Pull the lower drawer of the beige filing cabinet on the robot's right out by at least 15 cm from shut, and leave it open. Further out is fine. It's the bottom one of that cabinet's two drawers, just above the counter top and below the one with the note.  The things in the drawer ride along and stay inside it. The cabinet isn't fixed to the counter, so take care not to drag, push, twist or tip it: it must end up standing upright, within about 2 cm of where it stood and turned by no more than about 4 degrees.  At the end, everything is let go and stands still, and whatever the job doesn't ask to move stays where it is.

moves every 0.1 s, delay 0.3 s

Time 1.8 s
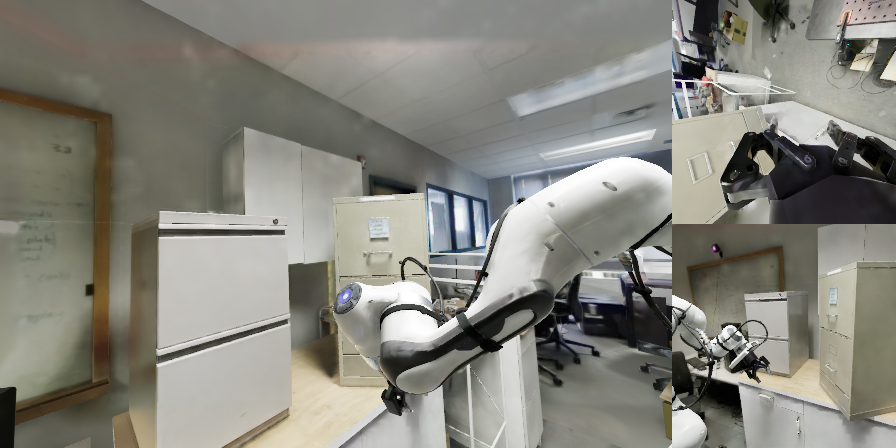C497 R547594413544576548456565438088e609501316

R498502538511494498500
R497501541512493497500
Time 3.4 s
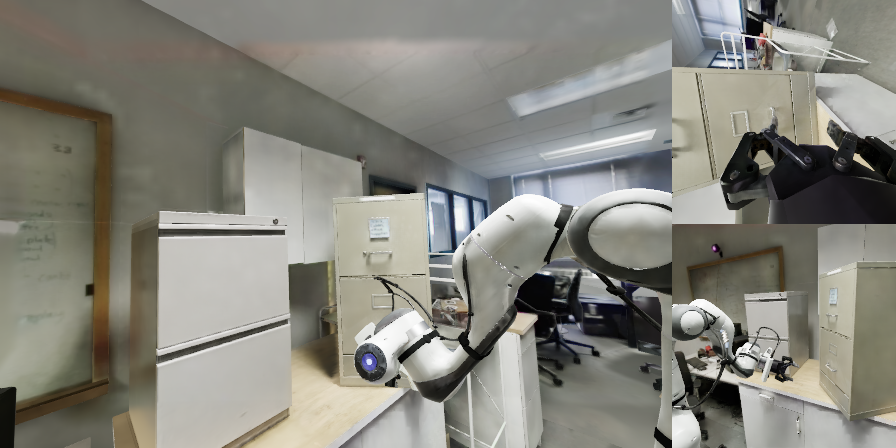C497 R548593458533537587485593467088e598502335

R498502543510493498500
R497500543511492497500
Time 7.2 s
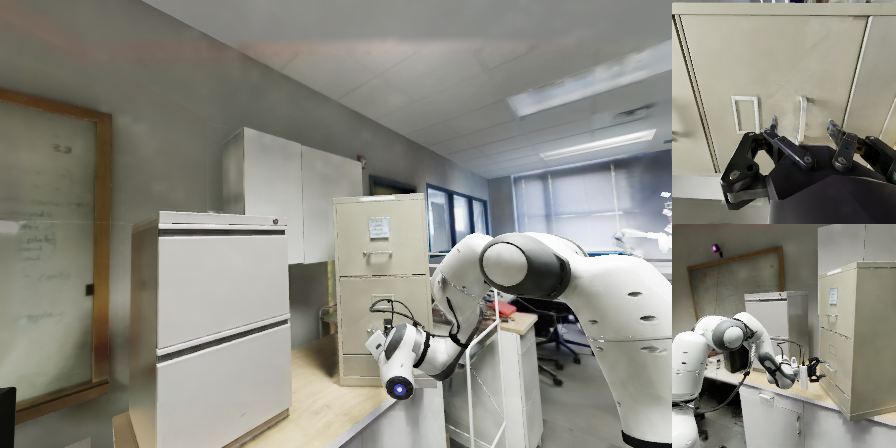C497 R550592504511498599500600502088e592514366

R498503510
R498503509
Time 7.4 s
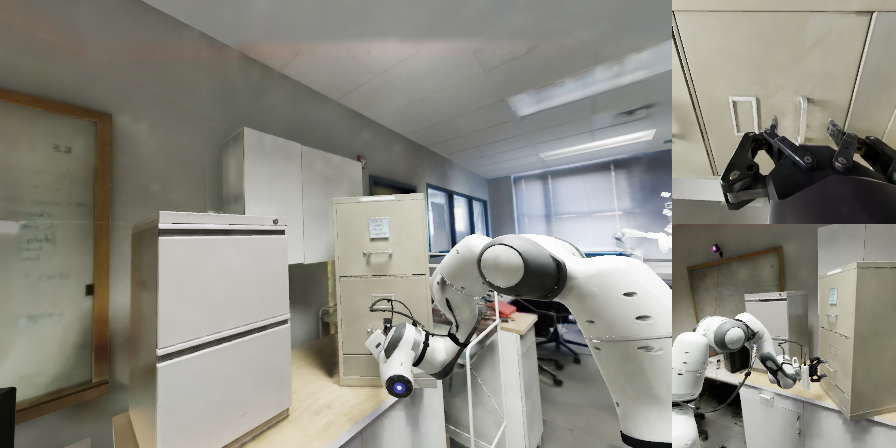C497 R550592506511498599500600502088e592515367

R498503508
R498503507
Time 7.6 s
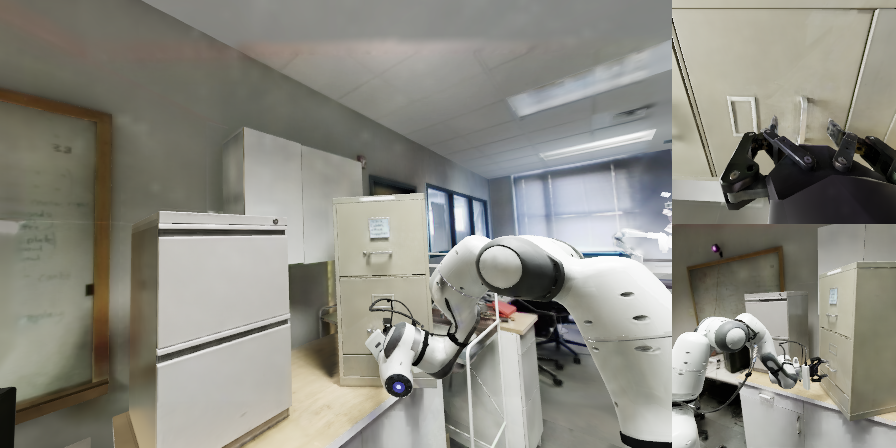C497 R550592507511498599500600502088e592515368

R498503506498499499460
R498503504498499499460
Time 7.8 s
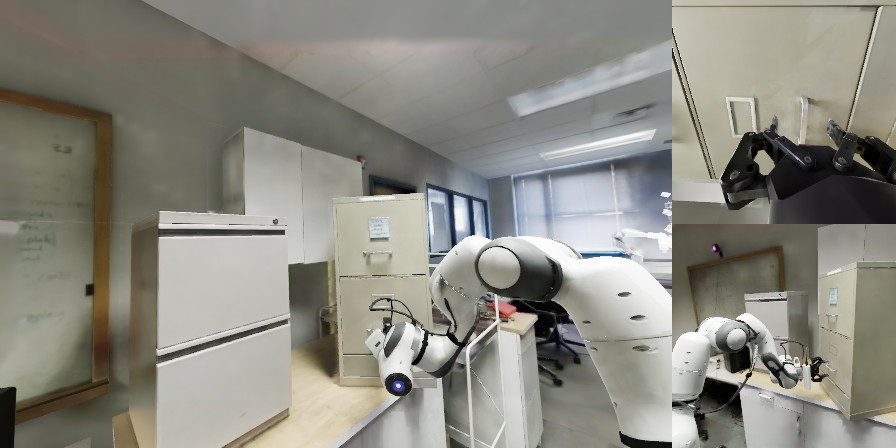C497 R550592508511498599500600502088e592516368

R497503503497499499460
R497502502497499499460
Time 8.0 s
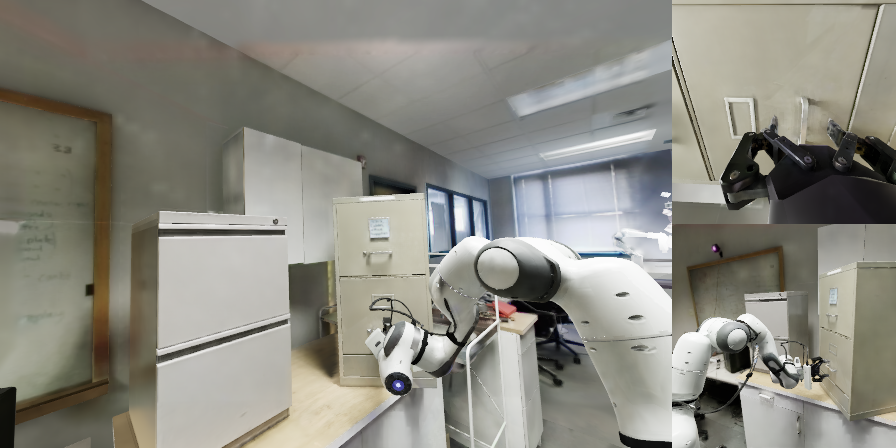C497 R550592509511498599499600502086e592516369

R497502501497499499460
R498502501498499499460
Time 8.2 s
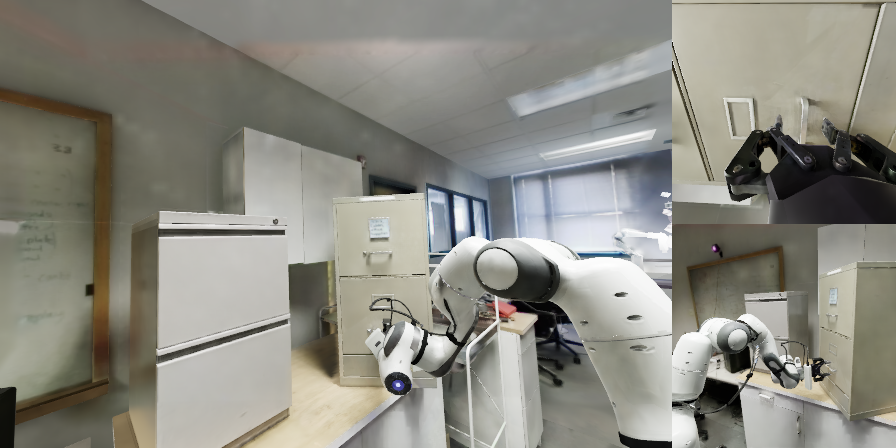C497 R550592509511498599500600502069e592516369

R499501501498500499460
R499501501498500499466
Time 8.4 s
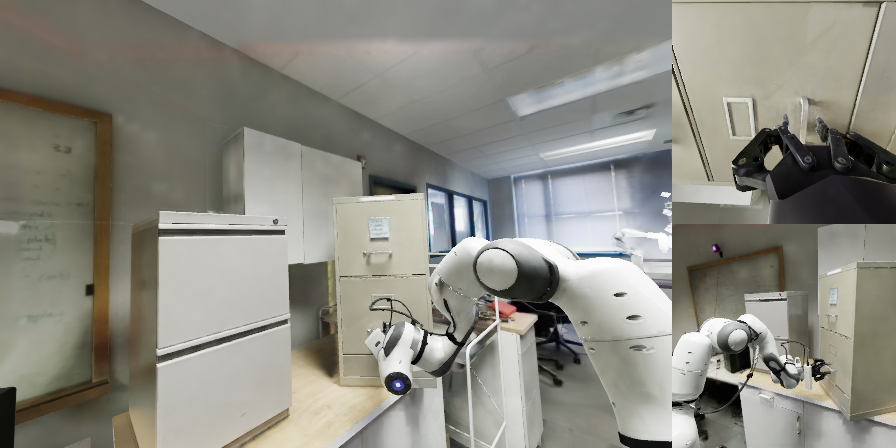C497 R550592509510498599499600502049e592516369

R500500500499500499476
R500500500499500500486
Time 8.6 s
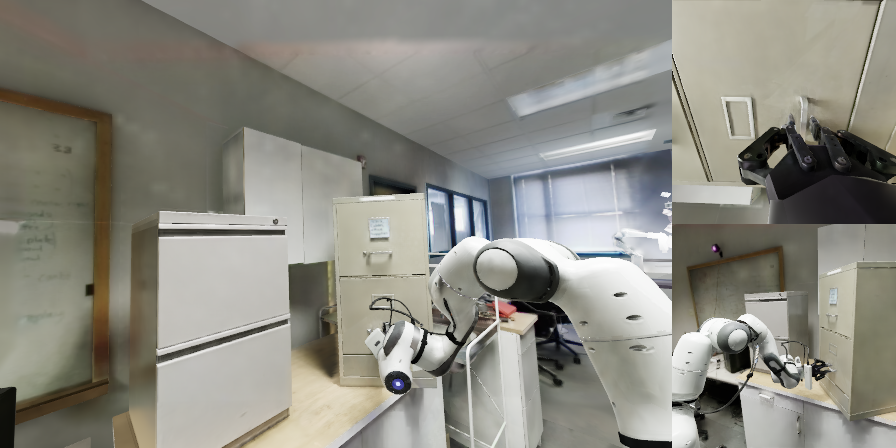C497 R550592509510499599499600501029e592516369

R501499500500500500490
R501499500500500500490
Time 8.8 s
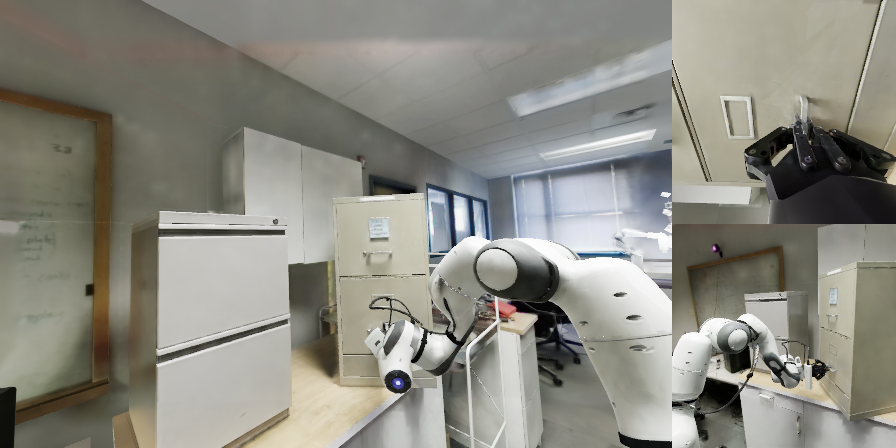C497 R549593510510500600500600500012e592516369

R501499500500500500490
hold
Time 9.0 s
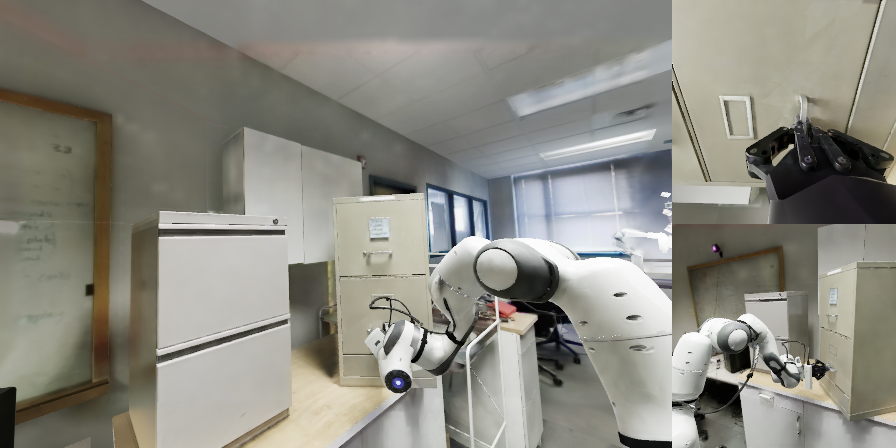C497 R549593510509500600500600500011e592516369

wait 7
R500499494
R500499488
R498499475
R497499463
R496499448
R495499434
R495499434
R494499427
R494499423
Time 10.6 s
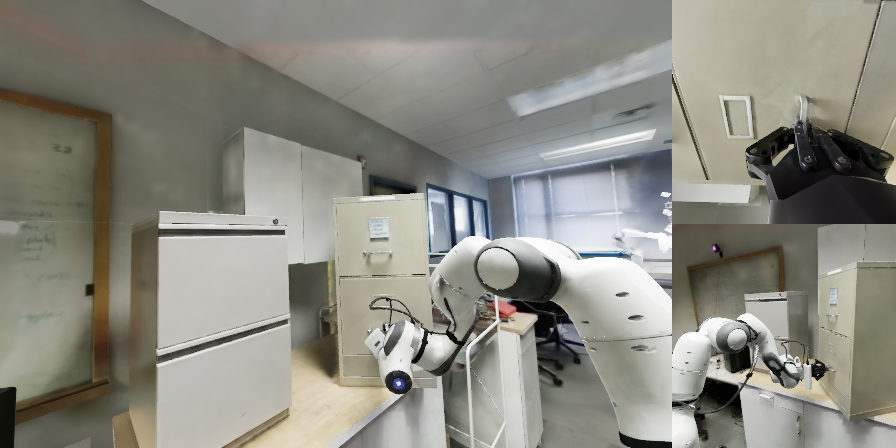C497 R549593508509500600500600500011e592515368

R495499429
R494499426
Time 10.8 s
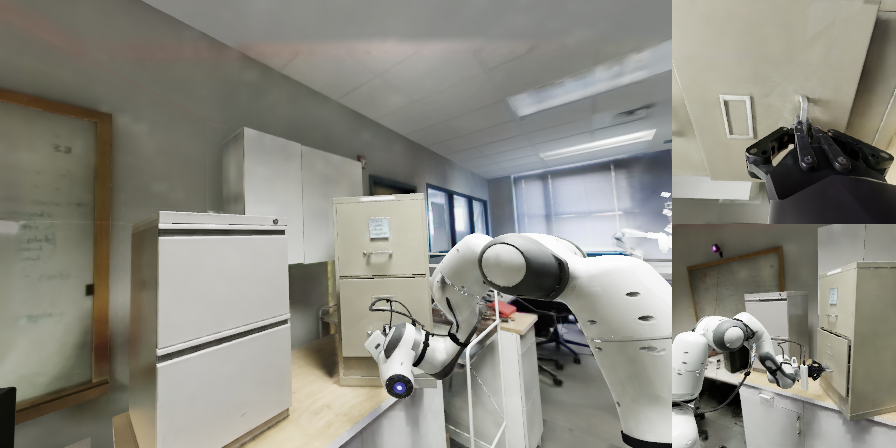C497 R549593503510500600501600500011e592514365

R494499423
R495499429
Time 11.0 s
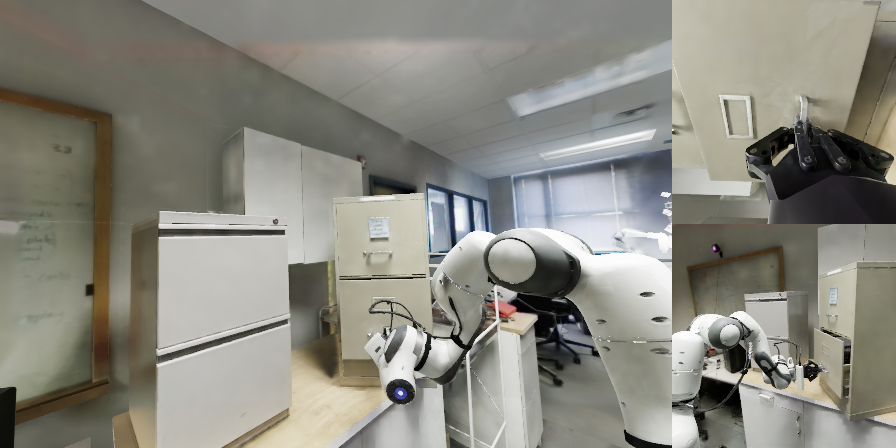C497 R548593497510501600501600499011e593512362

R495499427
R495499429
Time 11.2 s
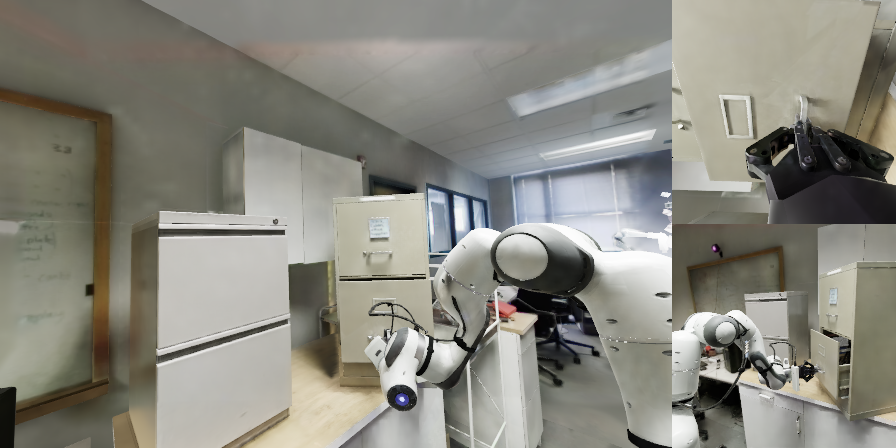C497 R547593491510501600501600499011e593510358

R496499433
R496499437
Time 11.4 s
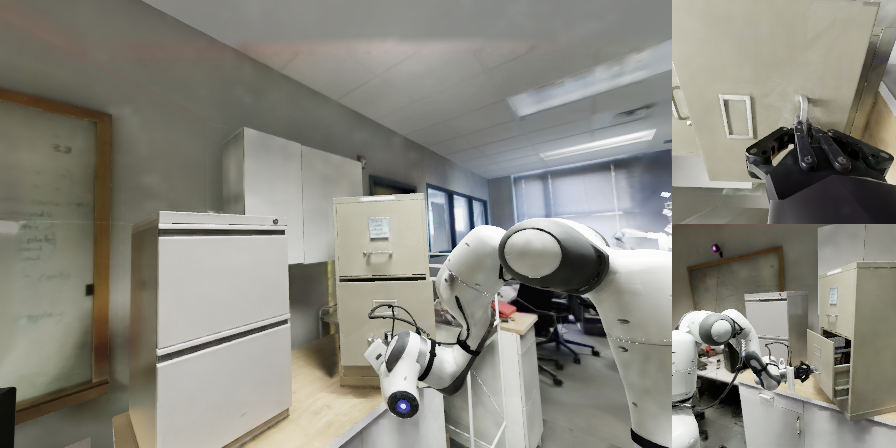C497 R547593485510501599501600499011e593508355

R497499443
R497499448
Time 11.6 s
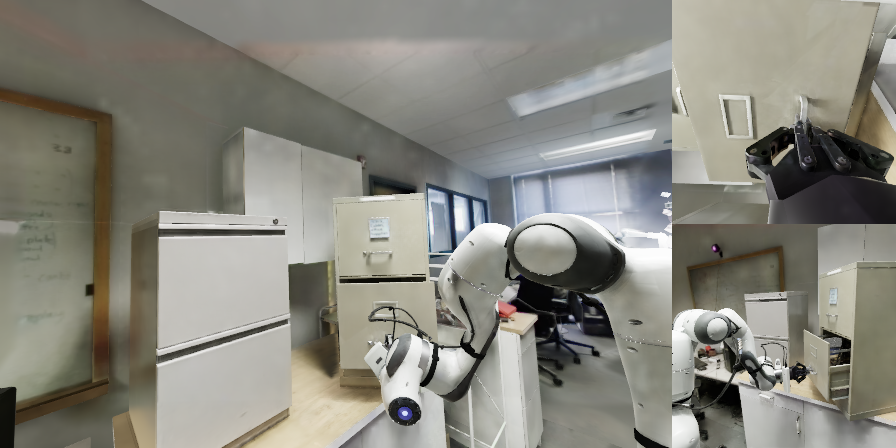C497 R546593479510501599501600499011e594507351

R498499454
R498499459
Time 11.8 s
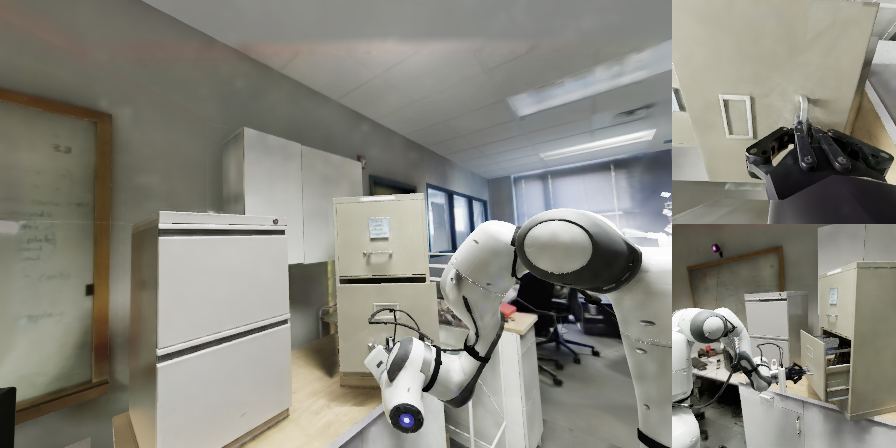C497 R545593474510501599501600499011e594506348

R499499461
R499498463
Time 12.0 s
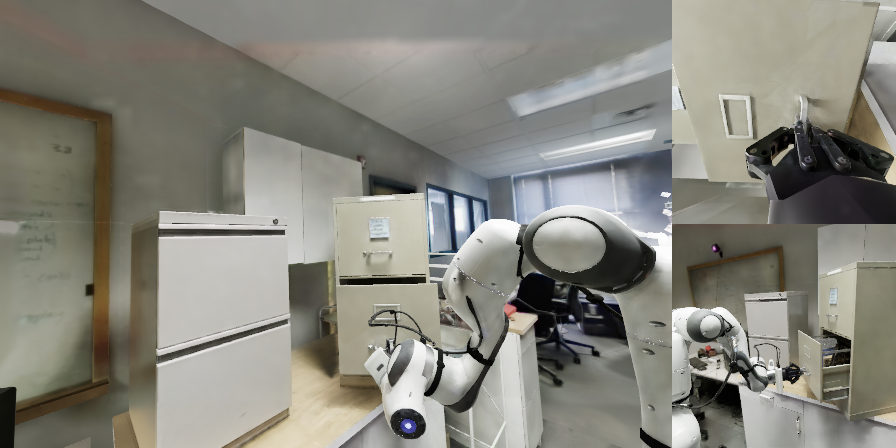C497 R545593470510501599501600499011e594505346

R499498463
R499498462
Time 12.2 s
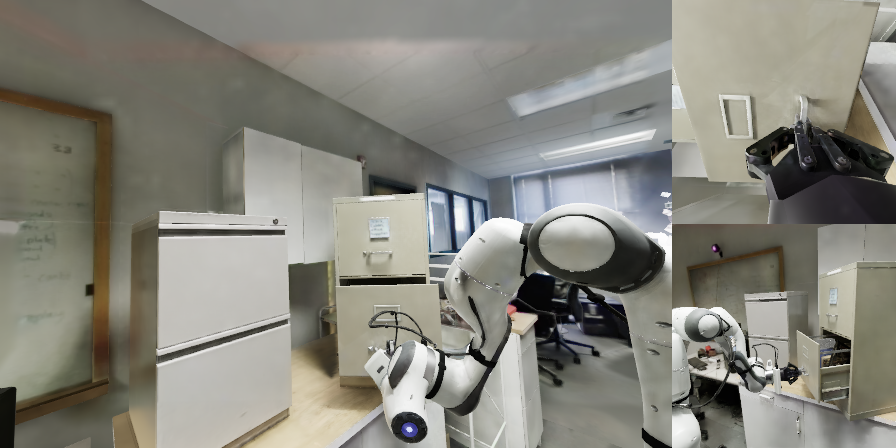C497 R545593468510501599501600498011e595504345

R499498464
R499498467
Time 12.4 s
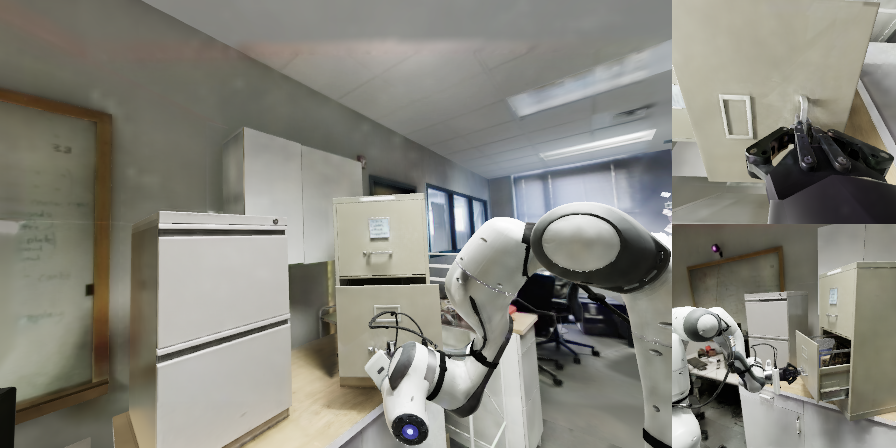C497 R545593467510502599501600498011e595504344

R500498470
R500498472
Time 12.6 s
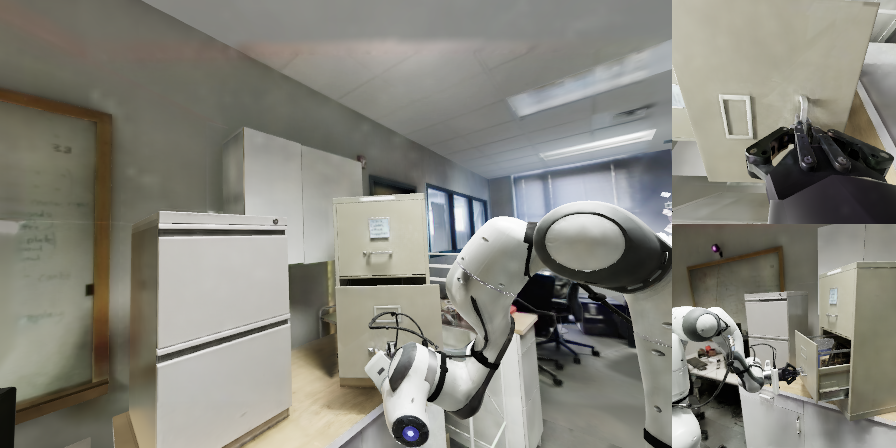C497 R544593465510502599501600498011e595504343

R500498473
R500498473
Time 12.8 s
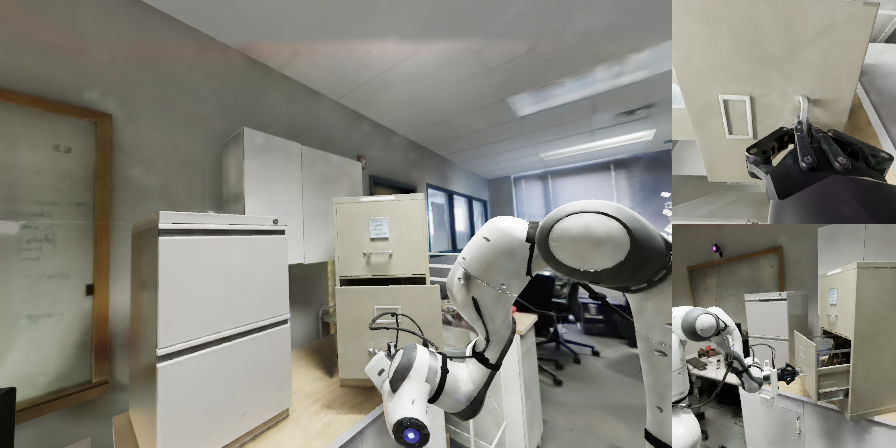C497 R544593464510502599501600498011e595504343

R500498473
R500498473
